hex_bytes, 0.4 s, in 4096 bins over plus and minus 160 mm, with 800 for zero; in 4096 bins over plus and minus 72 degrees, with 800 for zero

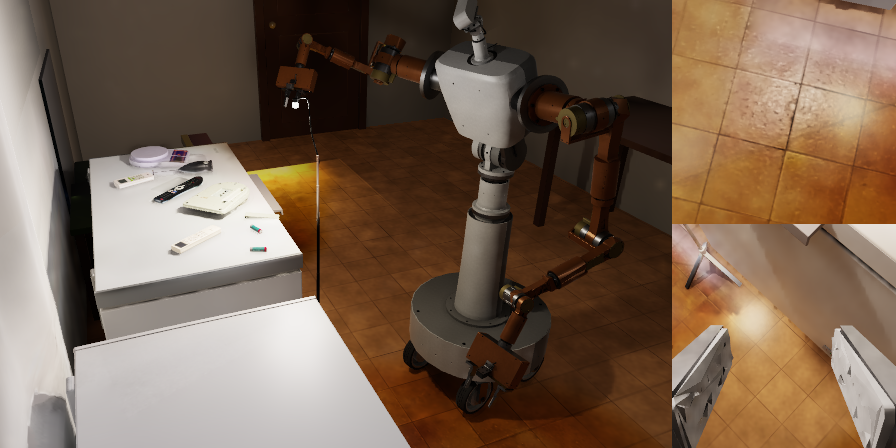R -186 644 2332, -23 82 -52, -91 0 41, 35. L 403 1165 1238, -41 87 -27, -57 -1 82, 84. Base. Head -53 46. Camera 850, 0 45 89, 100 0 0

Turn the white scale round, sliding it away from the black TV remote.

8008008008008008009498008008008008008000008DC877820800800
